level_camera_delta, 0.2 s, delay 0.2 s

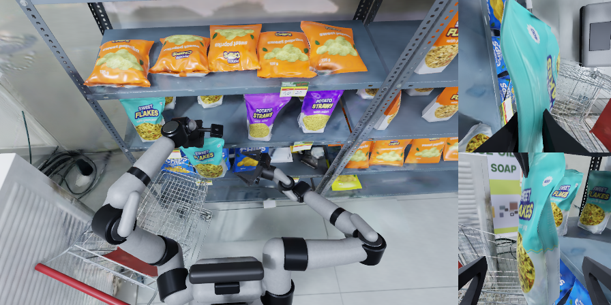R 37 927 511, -94 -3 33, 33 -6 94, 90. L -115 855 554, 21 97 12, -2 12 -99, 16. Camera 1124, -1 86 52, 100 1 0

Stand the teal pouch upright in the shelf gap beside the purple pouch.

R459504517502499502501 L500500500500500500484
